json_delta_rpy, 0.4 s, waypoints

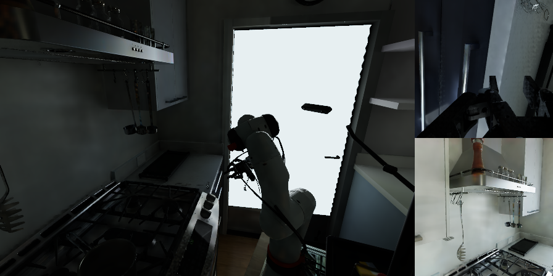R 453 -457 52, 77 27 -58, 50 30 81, 37. Camera -59 660 694, 49 -82 -30, -86 -51 0

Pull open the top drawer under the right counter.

{"arm": {"position": {"x": 29.6, "y": -42.1, "z": -96.4}, "rotation": {"roll": 7.8, "pitch": -2.7, "yaw": -4.4}, "grip": 0.41}}
